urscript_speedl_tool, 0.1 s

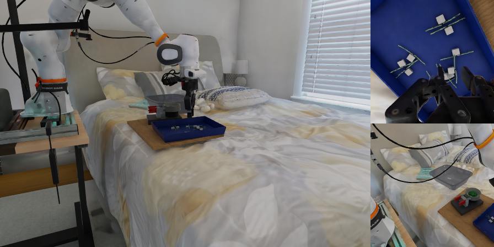R 24 242 1087, 3 100 0, 23 -1 97, 36. Camera 344, 0 25 97, 100 0 0

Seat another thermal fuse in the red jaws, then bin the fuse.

speedl(in_tool([-0.002, 0.001, 0.006, 0.00, 0.00, 0.00]), a=5)
rq_move(153)
